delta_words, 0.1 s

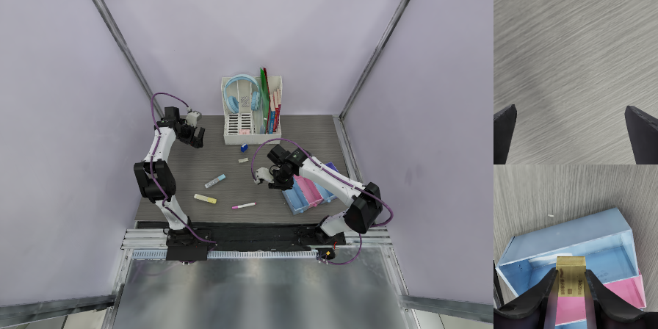R 137 815 359, -23 97 1, -4 -2 100, 21. L -292 803 614, 31 80 51, 87 -2 -50, 88. Camera 966, -3 86 50, 100 3 0

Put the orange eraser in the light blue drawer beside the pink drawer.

R right 47 near 21 tipnear 1 ccw 10 tipright 1 close 21 L right 0 tipaway 0
